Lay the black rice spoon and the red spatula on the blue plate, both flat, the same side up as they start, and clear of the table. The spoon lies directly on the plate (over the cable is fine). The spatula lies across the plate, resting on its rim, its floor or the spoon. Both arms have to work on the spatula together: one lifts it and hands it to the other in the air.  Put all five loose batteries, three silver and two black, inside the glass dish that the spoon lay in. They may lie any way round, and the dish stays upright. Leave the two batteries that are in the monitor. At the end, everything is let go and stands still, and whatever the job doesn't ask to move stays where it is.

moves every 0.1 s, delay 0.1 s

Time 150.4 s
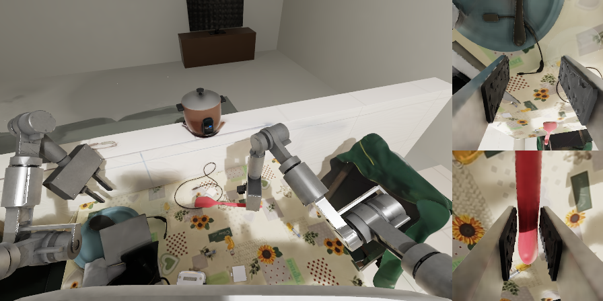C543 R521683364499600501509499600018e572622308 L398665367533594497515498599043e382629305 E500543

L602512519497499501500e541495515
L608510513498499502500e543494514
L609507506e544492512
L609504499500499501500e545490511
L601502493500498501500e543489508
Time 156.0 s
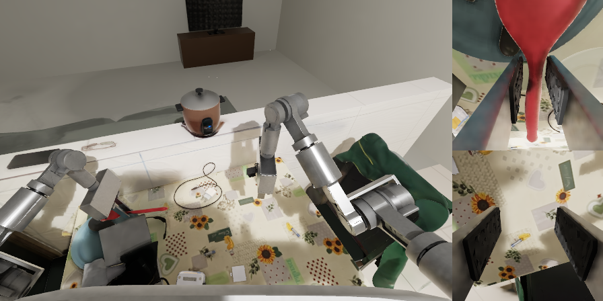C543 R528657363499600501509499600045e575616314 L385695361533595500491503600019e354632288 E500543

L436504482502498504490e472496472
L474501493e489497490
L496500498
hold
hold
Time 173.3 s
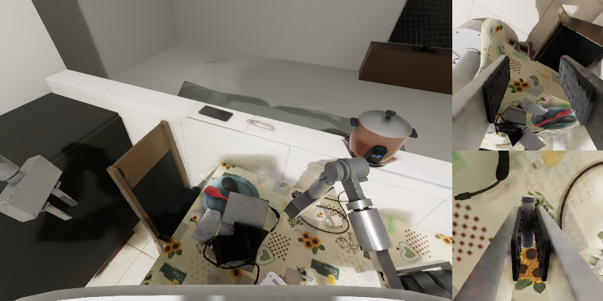C543 R569694375491597521585496553009e602643291 L376653349529596504488500599042e338620285 E500543

R492508567509501498492e484479530
R493506559508500497492e485480527
R496505544506500498492e488484520
R497502526504500499492e493490512
R498500510e497496505
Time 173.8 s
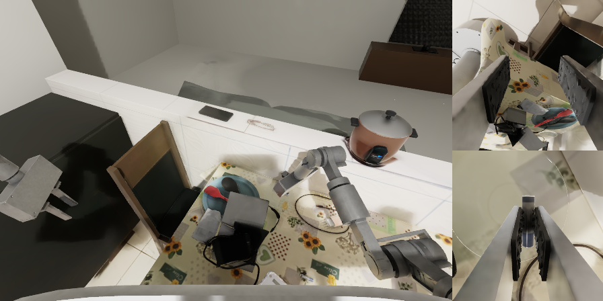C543 R567697402495594533585487551009e596635302 L376653349529596504488500599042e338620285 E500543

hold
hold
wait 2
R500506502
R501512504
R501514504
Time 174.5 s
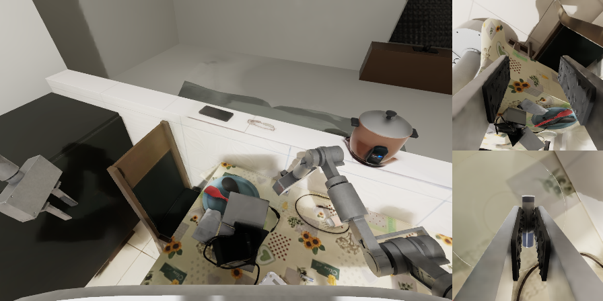C543 R565700401495594533585486551009e594635302 L374654347529596504488500599042e337621283 E500543

R500513504
R500508504
R500509502
R500512502
R500513501
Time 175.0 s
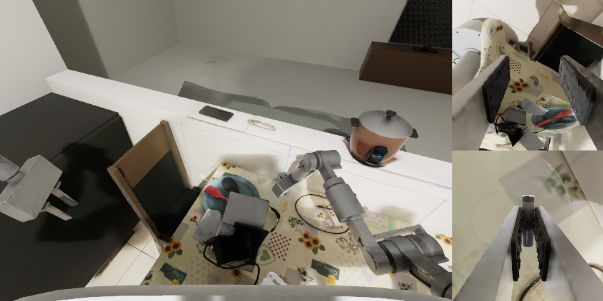C543 R566706403496594533585486551009e594635303 L374654347529596504488500599042e337621283 E500543

R500508501
R500502500500500500514
R500500500500500500512
hold
hold
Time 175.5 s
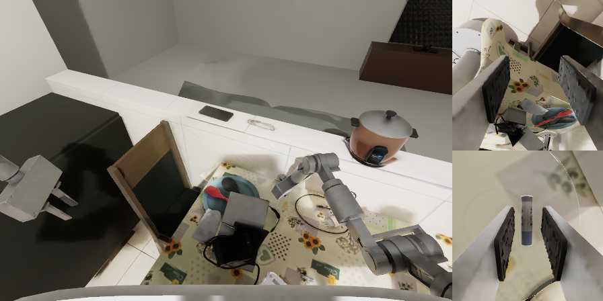C543 R566708403496594533585486551021e593635303 L374654347529596504488500599042e337621283 E500543

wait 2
R500485499
R500469498
R501460493500500500507
R502457488500500500507
R503456483500500500512
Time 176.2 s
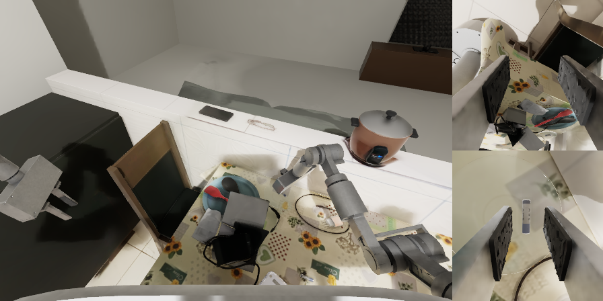C543 R565692401495594533584486552028e594635303 L374654347529596504488500599042e337621283 E500543

R504457480500500500509
R504461480500500500510
R503463481500500500508
R502479490
R501496499
